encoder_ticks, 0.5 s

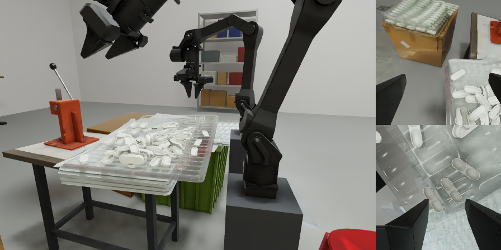R joints -20 88 72 -74 2 -80, 246 -309 219, 0 -4 -100, 87 -50 2, 37. L joints 1 71 75 -45 0 -1, 356 214 368, 75 1 -66, 3 -100 2, 86. Camera 67 661 339, 20 -95 -25, -98 -20 0
1816,3045,2871,1208,2071,1133,37,2055,2857,2897,1539,2050,2035,86

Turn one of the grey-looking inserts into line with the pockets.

1819,3101,2798,1327,2150,759,38,2055,2857,2897,1539,2050,2035,86
